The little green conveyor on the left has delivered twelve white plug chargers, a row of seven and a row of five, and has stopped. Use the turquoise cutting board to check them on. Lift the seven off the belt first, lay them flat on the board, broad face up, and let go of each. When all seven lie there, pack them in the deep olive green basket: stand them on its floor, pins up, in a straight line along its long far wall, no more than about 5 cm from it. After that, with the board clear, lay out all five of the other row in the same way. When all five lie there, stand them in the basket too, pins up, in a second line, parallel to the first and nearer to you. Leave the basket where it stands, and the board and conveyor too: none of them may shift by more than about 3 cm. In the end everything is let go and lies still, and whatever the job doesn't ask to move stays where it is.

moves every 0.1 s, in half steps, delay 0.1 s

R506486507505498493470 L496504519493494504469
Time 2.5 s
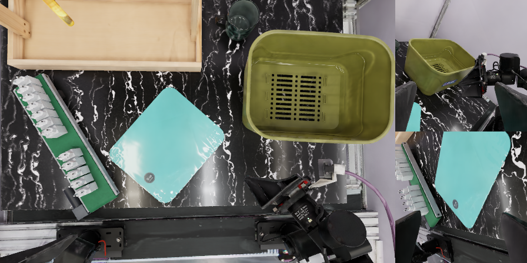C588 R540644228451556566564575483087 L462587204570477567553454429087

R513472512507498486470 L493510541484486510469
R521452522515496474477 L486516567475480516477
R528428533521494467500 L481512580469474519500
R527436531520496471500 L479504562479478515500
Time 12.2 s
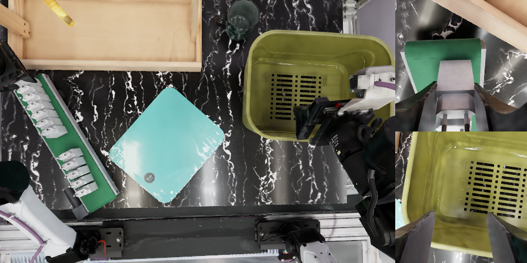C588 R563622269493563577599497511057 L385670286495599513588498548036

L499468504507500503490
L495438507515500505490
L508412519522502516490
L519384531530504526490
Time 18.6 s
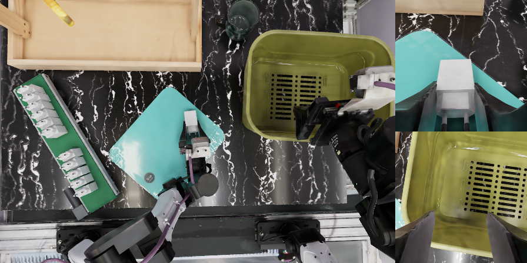C588 R563622269493564577599497511057 L501682260492514599600503508036

L500498502
L500500502
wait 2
L500506500
L500508500
L500508500500502500514
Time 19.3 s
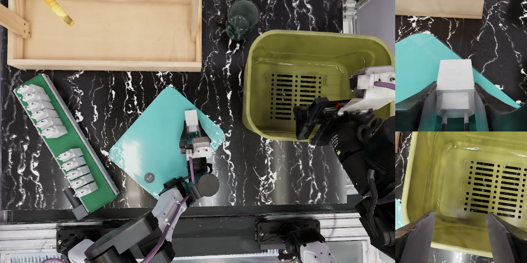C588 R563622269493564577599497511057 L501682260491514599600502508036

L500506500
L500502500500502500496
L500502500500502500487
L500504500498502502490
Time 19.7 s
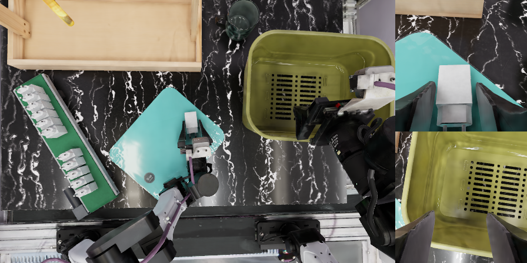C588 R563622269493564577599497511057 L501682260491514599600502508036

L500504500
L500504500
L500504500
L500516498
L499526496
L499526496
L499524496
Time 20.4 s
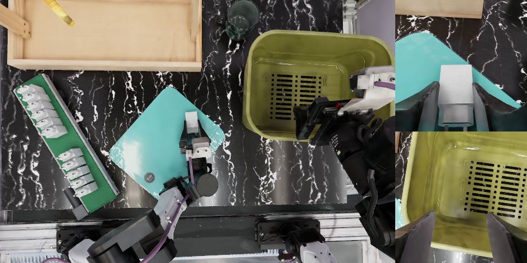C588 R563622269493564577599497511057 L501683260492513599600501508036

L499518496
L499516496
L499516496497500505515
L499516496497500505515
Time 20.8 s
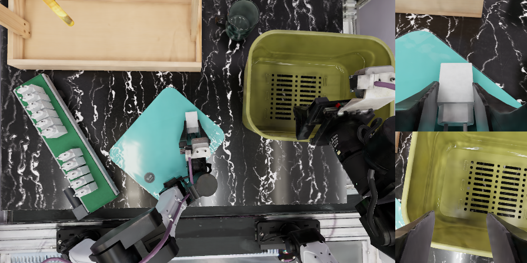C588 R563622269493564577599497511057 L501684260492513599600501508039

L499514496497500503512
hold
hold
hold
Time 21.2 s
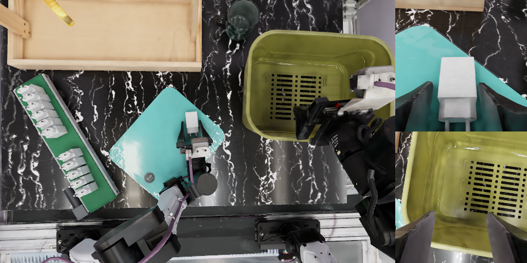C588 R563622269493564577599497511057 L501686260492513599600502508051

L500454498498500502500
L499412496497500505500
L468388511492498508500
L435374529489496506500
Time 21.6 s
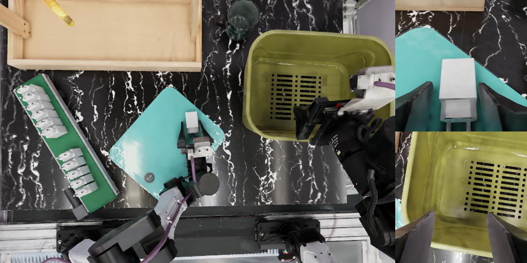C588 R563622269493564577599497511057 L501680260492516598599507508051

L409404541485492505500
L391448546479490509500
L393482542476490511500
L421502524480496511500
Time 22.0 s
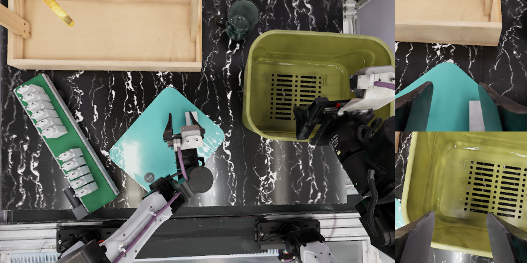C588 R563622269493564577599497511057 L489666266487522597599509512051

L427496520479498505505
L423488523480496500505
L408480530477494499500
L423474529485492495500
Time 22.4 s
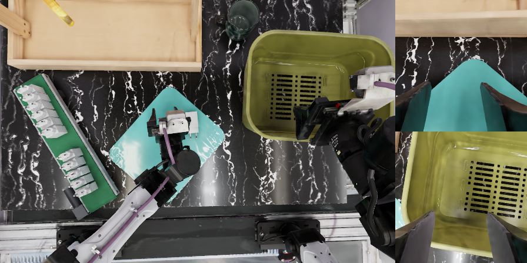C588 R563622269493564577599497511057 L478667269483534592598517512055

L426476529482494494500
L431474530482494492500
L420468536477494491500
L432462534485492489500
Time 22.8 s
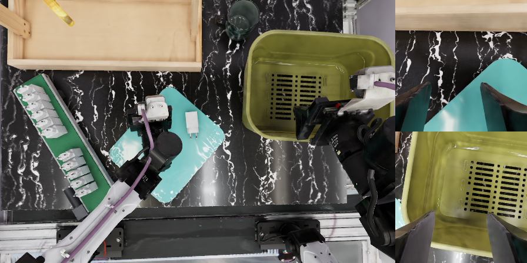C588 R563622269493564577599497511057 L466668273479547586597520513055

L431460530485492487500
L434464525483494487500
L420464528479492486500
L430462528485492487500
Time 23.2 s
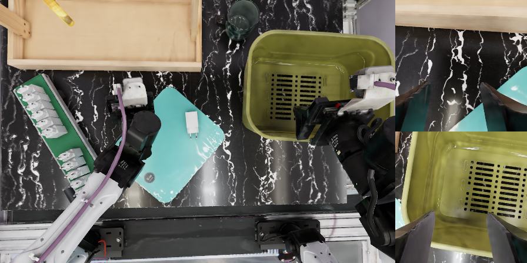C588 R563622269493564577599497511057 L455666276477558578597519515055

L428458524486492485500
L431458521484492485500
L417452524482490483500
L430452526489492486500
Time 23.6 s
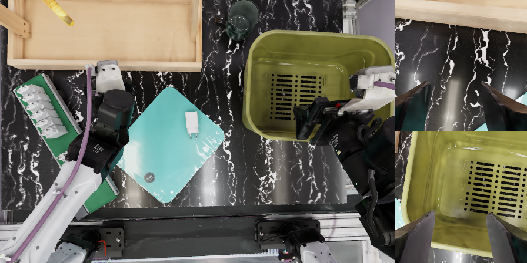C588 R563622269493564577599497511057 L444663279476569569597516518055

L427458520484492485500
L429470512479494486500
L418468516476492485500
L428476516481492488500
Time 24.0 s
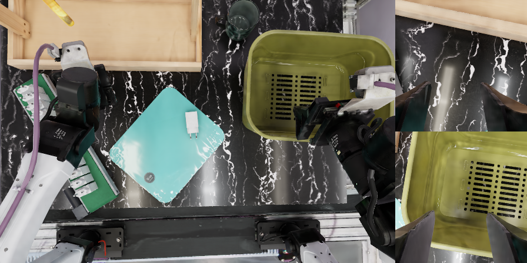C588 R563622269493564577599497511057 L433656282478576561597510523055

L426484508477492489500
L429484503475494489500
L418472508473492488500
L428474508479492490500
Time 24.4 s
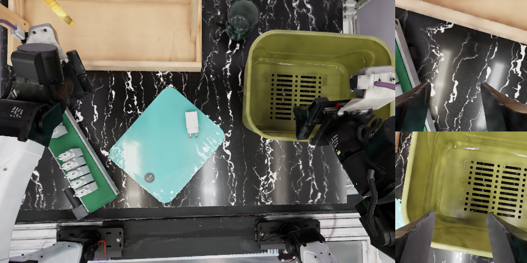C588 R563622269493564577599497511057 L423653284480584551596506528055

L422478499479492488500
L424486488477492487500
L412482491474490483500
L423486493481490488500
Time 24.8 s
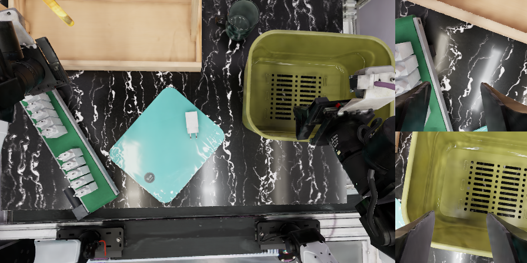C588 R563622269493564577599497511057 L412648285483590541594503533055

L421500485479490486500
L429512475476492485500
L426512481480490482500
L431514485482490483500
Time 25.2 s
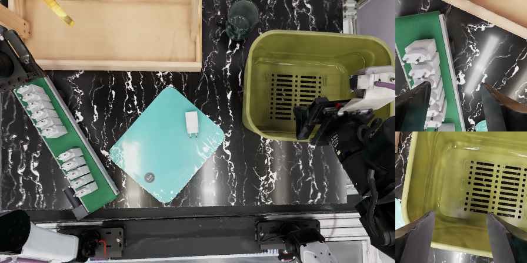C588 R563622269493564577599497511057 L401648285487594531592500540055

L440518480485492487500
L457518483487496488500
L468518487492498490500
L472516492494498491500
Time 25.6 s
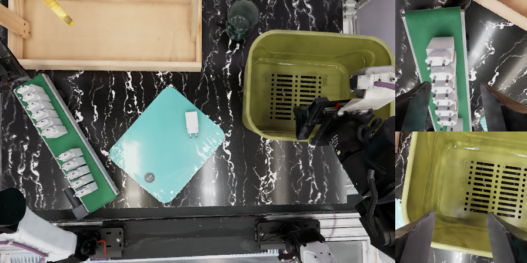C588 R563622269493564577599497511057 L393650282491597522589498545055

L469514497496498493500
L467512499499498494500
L469512501499498496500
L469512501499498496500
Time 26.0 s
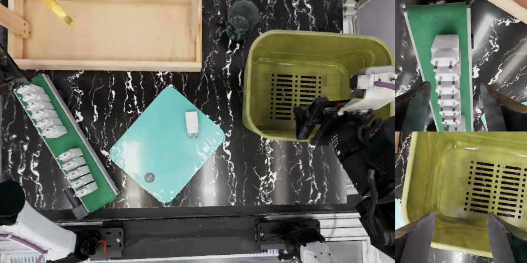C588 R563622269493564577599497511057 L391652280494598518588497547055

L470508503
L474506504
L478504503
L480502504
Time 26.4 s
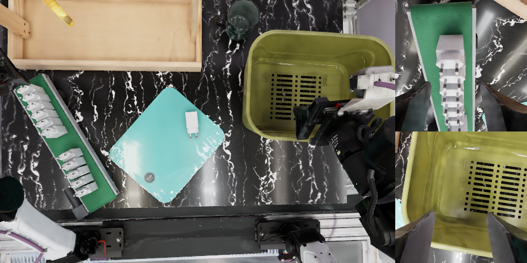C588 R563622269493564577599497511057 L390653280495598517588496548055

L483502506
L483502506
L483502506
L483502506
L485502507
L492502508
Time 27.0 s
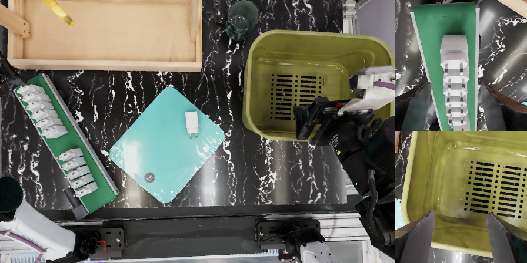C588 R563622269493564577599497511057 L388653279496599517588496547055

L496502511
L500500510
L501498506
L501498504
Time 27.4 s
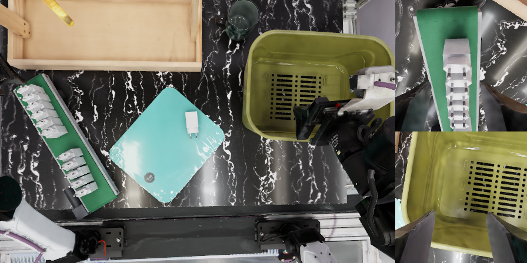C588 R563622269493564577599497511057 L387654280495598518588496547055

hold
hold
hold
L505526497491500496500
L507548494482502494500
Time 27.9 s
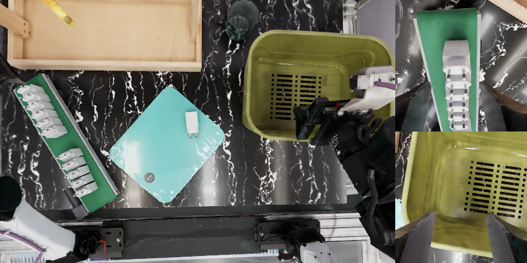C588 R563622269493564577599497511057 L387654281495598518588495547055

L508564492477504491500
L511564483475504489500
L511552477477502491500
L510532479482502494500
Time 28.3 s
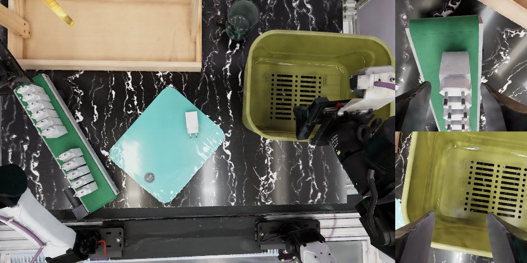C588 R563622269493564577599497511057 L387664282499599510588496547055

L509520484487502497500
L507520484489502496500
L508522482487502497500
L506524480487500497500
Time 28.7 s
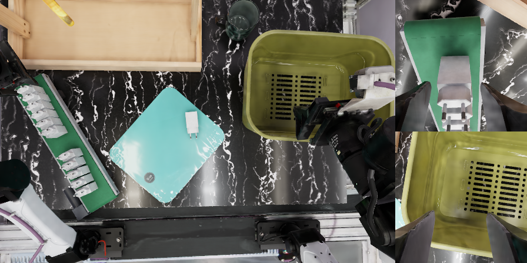C588 R563622269493564577599497511057 L387666282499600508589497546055

L508530482487500495500
L506530482487500495500
L506526482487500495500
L507520484489500496500
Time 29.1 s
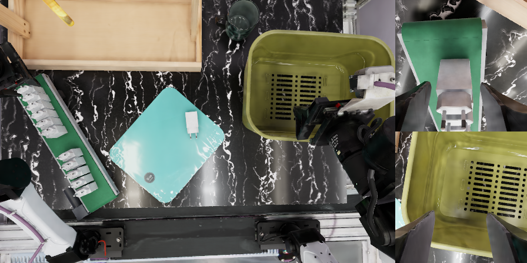C588 R563622269493564577599497511057 L387669282500600506588497546055

L507510484491500498500
L509502484491500498500
L507500484493500497500
L507498484493500497500
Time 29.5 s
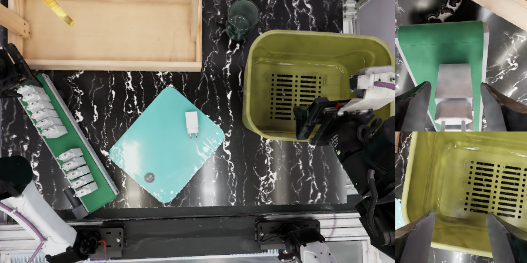C588 R563622269493564577599497511057 L387671281501600505588497547055

L505500485493500497500
L505500487494500499500
L504500489
L503500493
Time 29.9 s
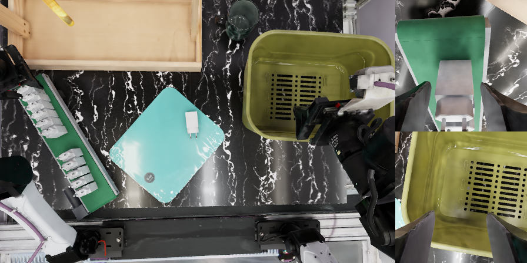C588 R563622269493564577599497511057 L387671280502600502588497547055

L501500496
L500496498
L498494500
L498494500
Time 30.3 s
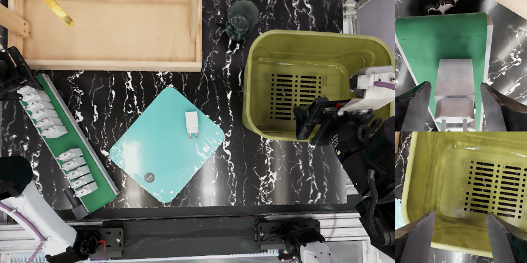C588 R563622269493564577599497511057 L388671279502600501588498547055

L498494502
L498494502
L498494502
L498494502
L499494504
L499494504
L499494504
L498496502
hold
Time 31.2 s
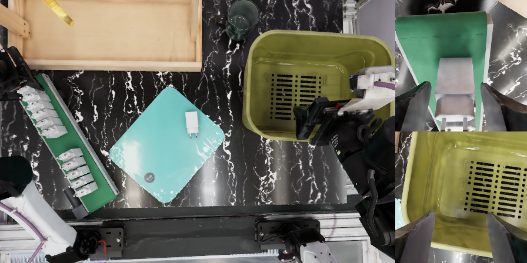C588 R563622269493564577599497511057 L388671279502600501588498547055

hold
hold
L500500502502500500472
L500500500502500500472
L500498502502500500479
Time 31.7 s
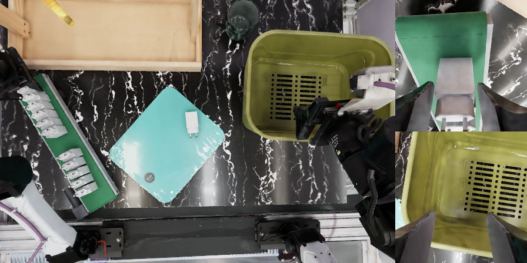C588 R563622269493564577599497511057 L388671279502600501588498547036

L499496504502500500492
L499496504502500500492
L499496504502500500492
L498472502507500503490
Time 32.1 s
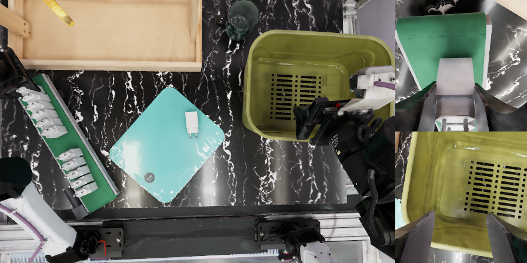C588 R563622269493564577599497511057 L388670280502600502588497547036

L497444505513500505490
L511424520521504512490
L522408536531508520490
L545416547534512525490
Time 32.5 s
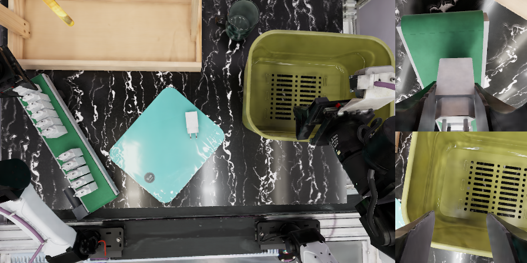C588 R563622269493564577599497511057 L388664281499600508589497546036

L566436557536516531490
L557462553528512527490
L556480551530510526490
L554490548531508528490
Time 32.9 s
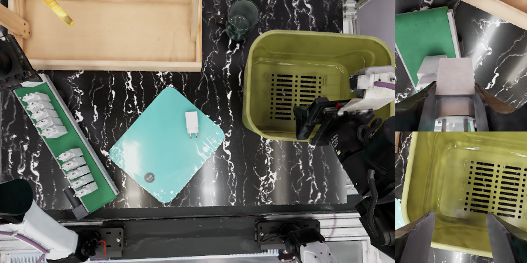C588 R563622269493564577599497511057 L400655286490597522593502535036

L549494536528506527490
L558482538535508527490
L571478542541510528490
L573484535541510528490
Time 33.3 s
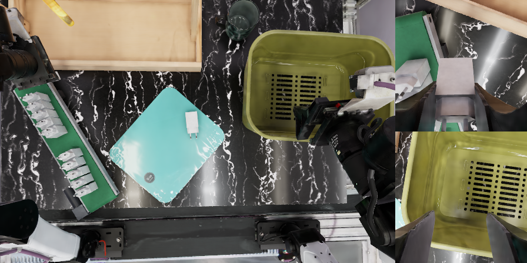C588 R563622269493564577599497511057 L410657286482594530595509529036

L576488528542510525490
L576492528546508523490
L575496522546508521490
L551490528540502516490
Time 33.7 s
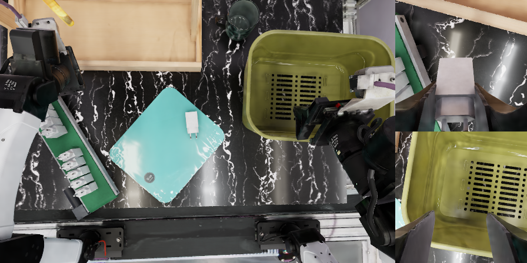C588 R563622269493564577599497511057 L424660284476587543596515521036

L553486527542502515490
L556486522544502513490
L571494507544504515490
L564488511539504512490
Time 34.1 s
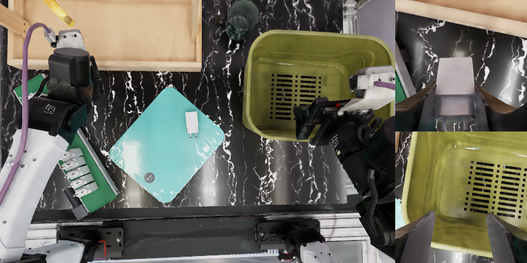C588 R563622269493564577599497511057 L434662282474580555596519518036

L567484514543502509490
L562486513546500506490
L570494501546500506490
L558490504540500504490
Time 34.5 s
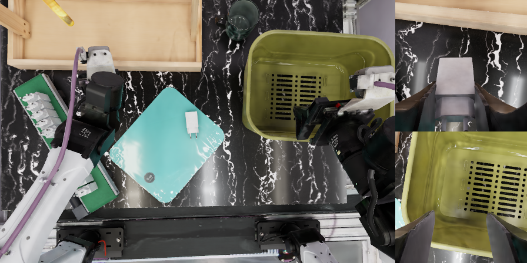C588 R563622269493564577599497511057 L445664279474570566596522514036

L565484506543500501490
L564482502547500498490
L572488490551500499490
L558486495542500497490
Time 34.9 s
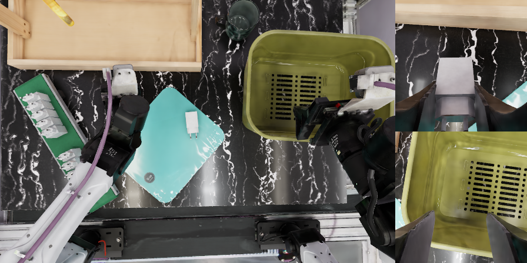C588 R563622269493564577599497511057 L455667276477561576597523511036

L563482496546500494490
L560480495547498490490
L566490483549498491490
L576498471549500489490
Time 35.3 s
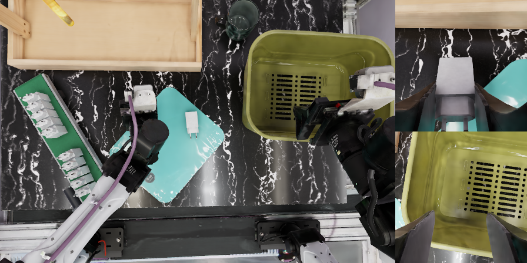C588 R563622269493564577599497511057 L466668272482548586597520510036

L579500468550502485490
L561508472544498486490
L554518468542498485490
L553518464542498485490
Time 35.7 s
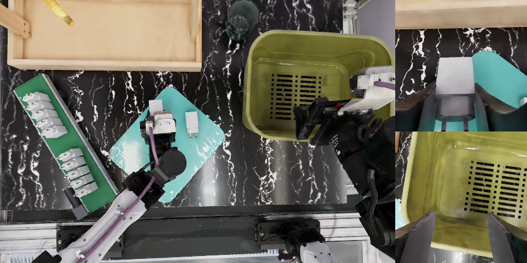C588 R563622269493564577599497511057 L478670265489533594599513507036

L539512471536496486490
L530518471530496485490
L520516477527496484490
L514518479524496487490
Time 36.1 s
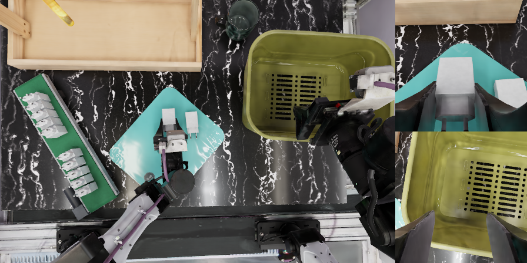C588 R563622269493564577599497511057 L485674261493521598600506506036

L506530482515496493490
L500530490511496494490
L493526495507494494490
L491528498505494497490
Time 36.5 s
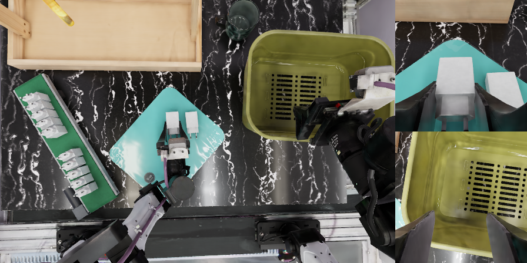C588 R563622269493564577599497511057 L487678259494516599600503506036

L491530496
L491530496
L493530495
L493528495
